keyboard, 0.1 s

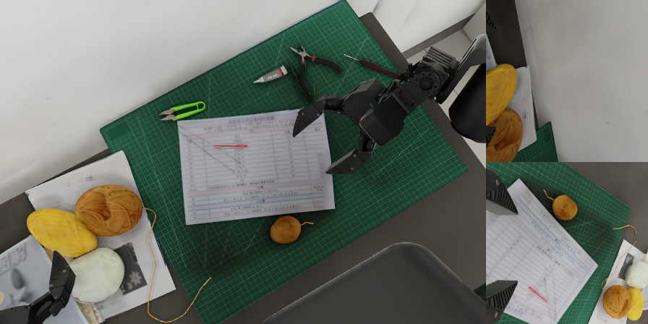R 125 819 224, -56 78 -29, -67 -22 71, 84. L -359 787 35, -19 59 78, 97 -2 25, 108. Camera 909, 0 97 24, 100 0 0

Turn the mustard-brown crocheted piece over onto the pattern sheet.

R> a4 f2 s10 q3 l1
